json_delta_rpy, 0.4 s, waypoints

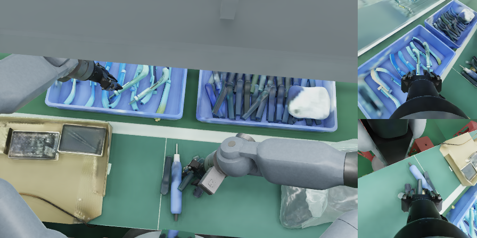R 282 -16 28, -9 37 -92, 52 81 28, 37. L 563 245 78, 17 -35 -92, -73 -67 11, 32. Camera 115 -4 1154, 31 3 -95, 10 -99 0

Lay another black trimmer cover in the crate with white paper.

{"right": {"position": {"x": 1.5, "y": -0.8, "z": 6.6}, "rotation": {"roll": 0.0, "pitch": -0.1, "yaw": 0.0}, "grip": 0.00}, "left": {"position": {"x": -0.2, "y": -0.8, "z": 52.2}, "rotation": {"roll": 0.1, "pitch": -0.2, "yaw": -0.1}}}
